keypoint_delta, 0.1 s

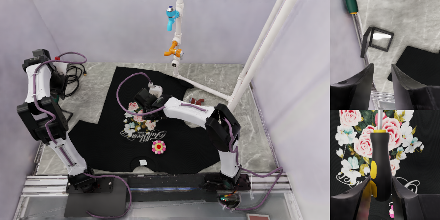R -49 849 491, -15 83 54, 99 15 5, 29. L -475 779 552, -13 95 28, 99 15 -5, 31. Camera 945, 3 85 53, 100 -3 0

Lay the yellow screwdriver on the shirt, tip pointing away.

R531512506559519488502504484 L490529534446495507460480500
